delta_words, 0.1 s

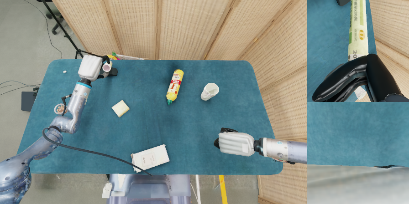R 310 573 63, 34 93 12, -93 35 -9, 47, tips -24 95 113, -40 133 131, -35 80 77, -48 80 63, -63 76 56. L -219 530 387, 53 75 40, 26 -59 76, 35, tips 13 97 109, 33 128 132, 34 76 83, 44 79 65, 61 78 58. Camera 754, 0 93 37, 100 0 0

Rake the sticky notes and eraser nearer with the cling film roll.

R right 0 open 5t500500500i500500500 L left 1 down 1 near 3 tipaway 0 close 35t500500500i500500500
